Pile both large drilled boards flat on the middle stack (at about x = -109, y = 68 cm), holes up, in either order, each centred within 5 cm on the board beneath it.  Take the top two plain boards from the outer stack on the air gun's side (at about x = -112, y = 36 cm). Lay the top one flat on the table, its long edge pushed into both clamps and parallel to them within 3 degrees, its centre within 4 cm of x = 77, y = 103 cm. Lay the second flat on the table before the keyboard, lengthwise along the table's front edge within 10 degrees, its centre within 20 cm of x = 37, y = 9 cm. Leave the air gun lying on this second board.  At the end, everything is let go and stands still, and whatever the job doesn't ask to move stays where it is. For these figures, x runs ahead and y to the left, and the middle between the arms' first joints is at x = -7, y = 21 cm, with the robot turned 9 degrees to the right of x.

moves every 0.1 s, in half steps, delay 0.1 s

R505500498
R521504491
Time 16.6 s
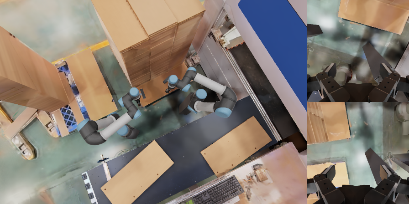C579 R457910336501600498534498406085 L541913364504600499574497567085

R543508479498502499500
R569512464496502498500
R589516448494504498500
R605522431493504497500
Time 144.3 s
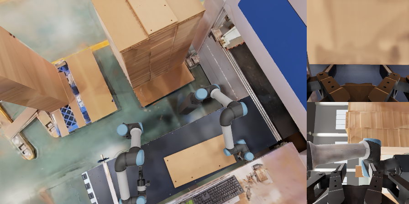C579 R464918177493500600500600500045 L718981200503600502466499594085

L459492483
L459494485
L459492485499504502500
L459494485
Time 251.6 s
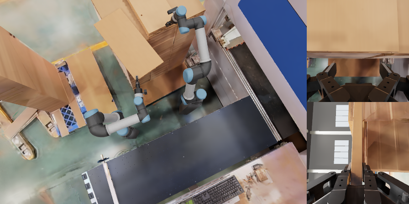C579 R458873382490500599501600500018 L539845501484594530589500546085

R518504473499498502490
R519504471
R516504472
R518504473
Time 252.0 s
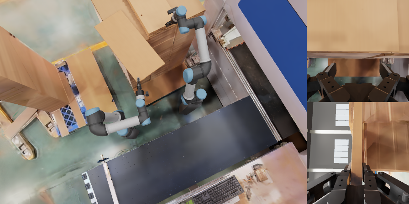C579 R462872378489500599501600500018 L539845501484594530589500546085

R518506473499498502490
R518506473
R518504473
R518502473
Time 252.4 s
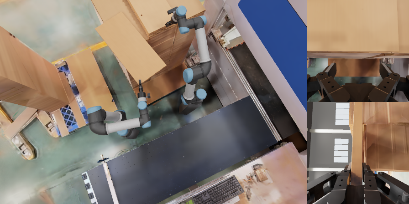C579 R465873373488500599501600500018 L539845501484594530589500546085

R518504473
R518504473499498502490
R518504473
R521504472
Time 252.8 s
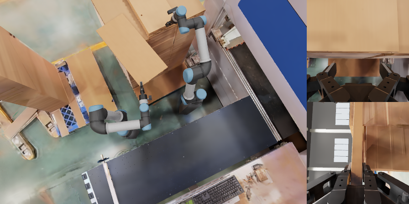C579 R468873368487500599502600500018 L539845501484594530589500546085

R518504473
R518504473500498504490
R517504475
R518502473
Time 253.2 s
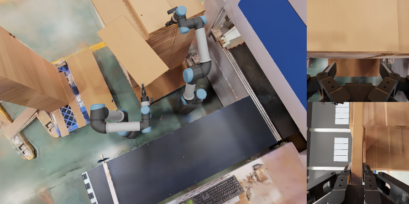C579 R471873364486500599502600500018 L539845501484594530589500546085

R518502473
R519502471
R518502473
R518502473499498502490
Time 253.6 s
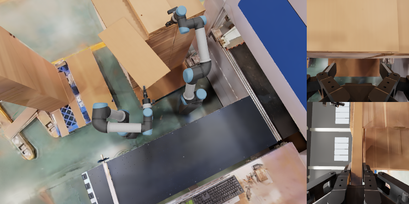C579 R475873358486500599501600500018 L539845501484594530589500546085

R520502474
R520502474
R518502473
R518502473
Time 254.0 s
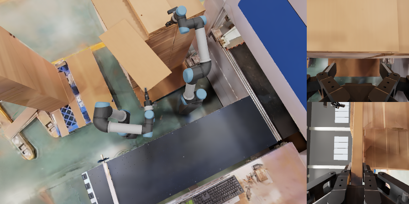C579 R478873353485501599502600500018 L539845501484594530589500546085

R519502471
R519502471500498504490
R519502471
R519502471
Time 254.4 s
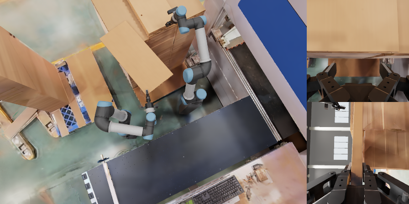C579 R481873349484501599502600500018 L539845501484594530589500546085

R519502471
R518500473
R518500473
R518500473
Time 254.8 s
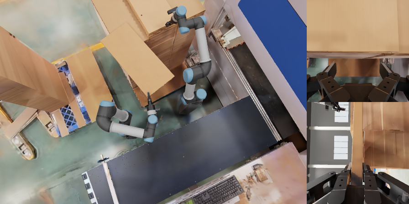C579 R485873343484501599501600499018 L539845501484594530589500546085

R519502471
R518502473501498503490
R519502471
R518500473
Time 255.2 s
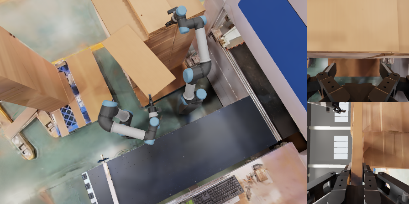C579 R488873338483501599502600499018 L539845501484594530589500546085

R519500471
R518500473
R516500472
R516500472
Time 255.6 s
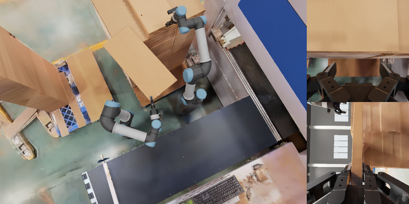C579 R491873333483501598502600499018 L539845501484594530589500546085

R517500470
R519502471
R519502471503498503490
R518500473
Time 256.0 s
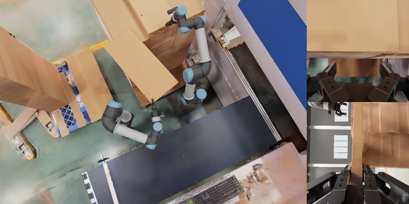C579 R494873328482501598502600499018 L539845501484594530589500546085

R517500470
R514500471
R516500472
R516500472
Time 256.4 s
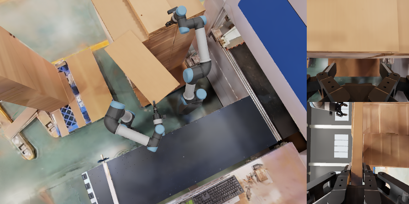C579 R497873324482501598502600500018 L539845501484594530589500546085

R516500472
R517500470
R517498470
R517500470500498504490
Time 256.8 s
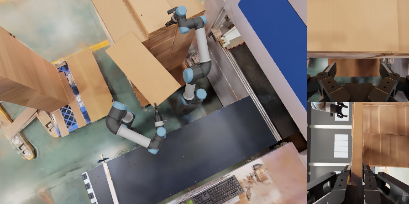C579 R500873319481501598502600500018 L539845501484594530589500546085

R516500472
R515500474
R510498482
R509500484
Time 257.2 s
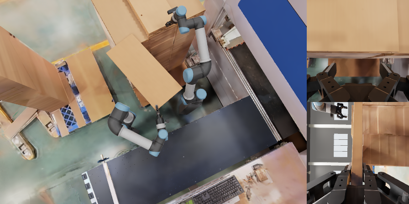C579 R503873313480501598502600499018 L539845501484594530589500546085

R510500482
R511500479
R509498480
R507498483
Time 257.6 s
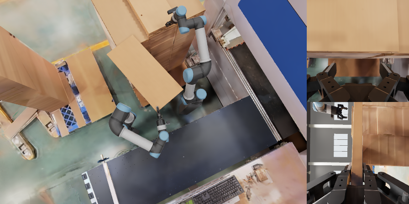C579 R505873310480501598502600499018 L539845501484594530589500546085

R509500484
R508500486
R507500488
R505498489
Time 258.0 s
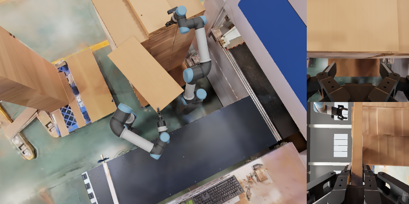C579 R506873307480501598502600499018 L539845501484594530589500546085

R505498489
R505498489
R504500491
R503500493
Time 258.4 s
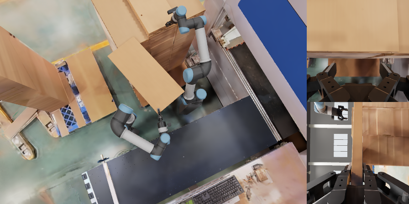C579 R507873306480501598502600499018 L539845501484594530589500546085

R503500493
R505498493
R502498494
R502498494
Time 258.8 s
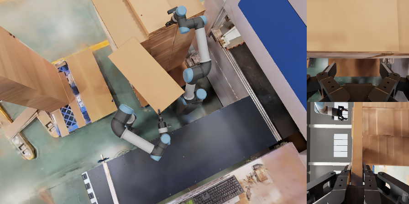C579 R508873304480501598502600499018 L539845501484594530589500546085

R502500494
R502500494
R502500494
R502498494
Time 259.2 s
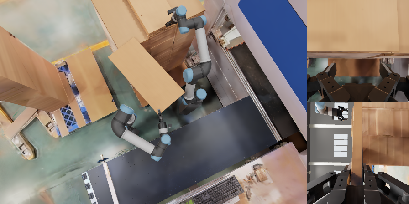C579 R508873304480501598502600499018 L539845501484594530589500546085

R502498494
R502498494
R502500494
R502500494
